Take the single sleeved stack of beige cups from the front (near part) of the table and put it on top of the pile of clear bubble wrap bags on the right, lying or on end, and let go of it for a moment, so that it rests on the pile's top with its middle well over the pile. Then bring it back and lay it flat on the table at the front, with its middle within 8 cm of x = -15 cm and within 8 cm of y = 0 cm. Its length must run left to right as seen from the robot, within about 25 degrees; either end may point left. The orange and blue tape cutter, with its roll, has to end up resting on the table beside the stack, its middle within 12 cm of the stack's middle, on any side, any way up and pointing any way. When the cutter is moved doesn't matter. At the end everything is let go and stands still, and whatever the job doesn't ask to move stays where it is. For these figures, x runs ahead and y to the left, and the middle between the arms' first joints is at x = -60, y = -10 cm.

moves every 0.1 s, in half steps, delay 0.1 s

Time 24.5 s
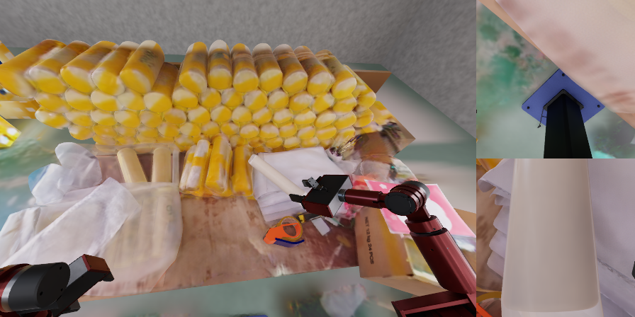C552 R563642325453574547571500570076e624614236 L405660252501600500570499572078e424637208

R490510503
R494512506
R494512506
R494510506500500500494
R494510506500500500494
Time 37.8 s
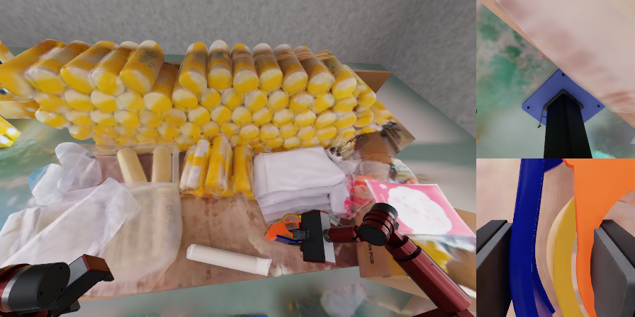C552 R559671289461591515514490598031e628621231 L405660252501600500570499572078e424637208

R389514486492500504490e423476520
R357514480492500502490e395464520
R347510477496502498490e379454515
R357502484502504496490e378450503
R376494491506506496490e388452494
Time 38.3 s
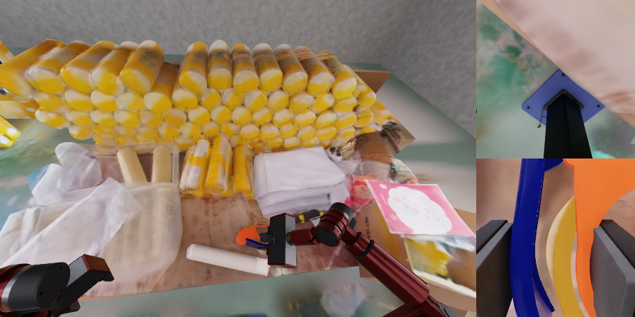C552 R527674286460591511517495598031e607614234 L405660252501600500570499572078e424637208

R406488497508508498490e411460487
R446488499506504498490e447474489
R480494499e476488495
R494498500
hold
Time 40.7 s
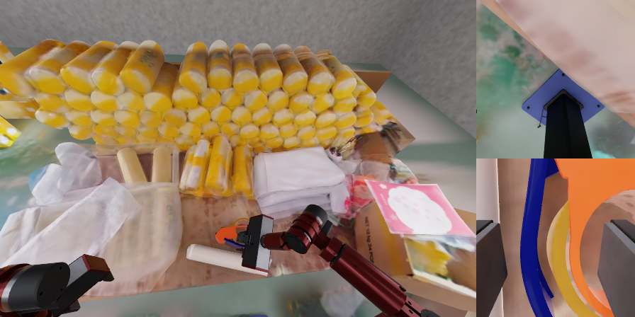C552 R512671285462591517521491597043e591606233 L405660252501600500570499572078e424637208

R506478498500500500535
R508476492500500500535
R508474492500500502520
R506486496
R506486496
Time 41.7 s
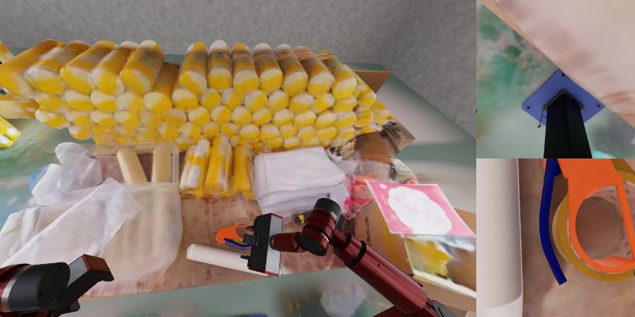C552 R516661283462591517521491597078e598606235 L405660252501600500570499572078e424637208

hold
hold
hold
hold
hold
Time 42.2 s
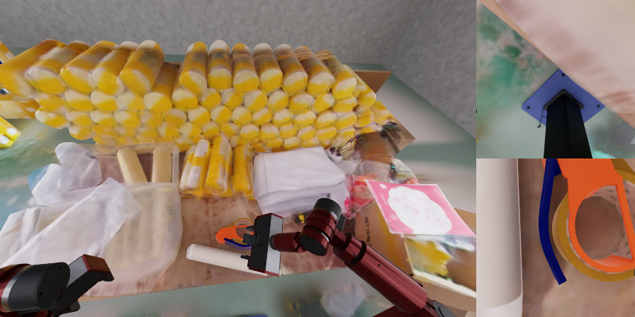C552 R516661283462591517521491597078e598606235 L405660252501600500570499572078e424637208

hold
hold
hold
hold
hold
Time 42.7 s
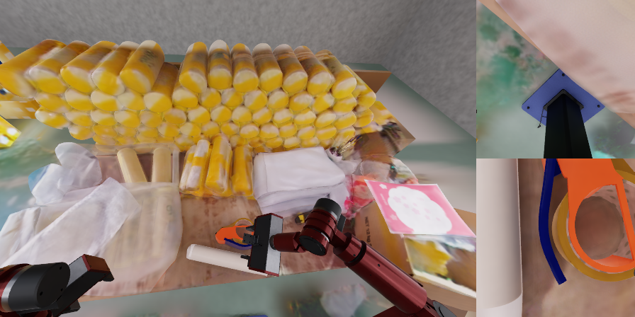C552 R516661283462591517521491597078e598606235 L405660252501600500570499572078e424637208

hold
hold
hold
hold
hold
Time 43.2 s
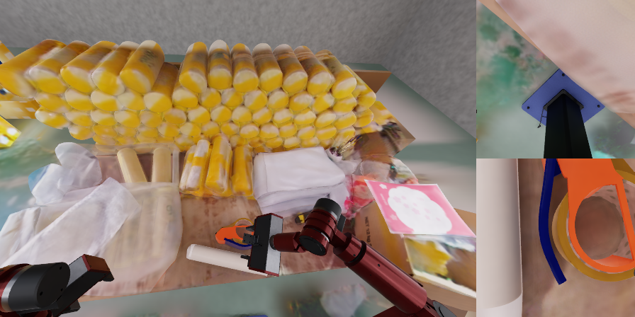C552 R516661283462591517521491597078e598606235 L405660252501600500570499572078e424637208

done
